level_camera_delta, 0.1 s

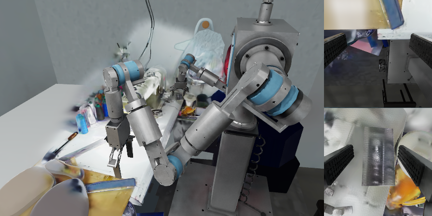R 117 735 1411, -2 80 60, 100 3 -1, 72. L -138 586 552, 1 100 2, 28 -2 96, 92. Camera 754, 0 52 86, 100 1 0

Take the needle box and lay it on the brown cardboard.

R500502500500500500501 L500500500
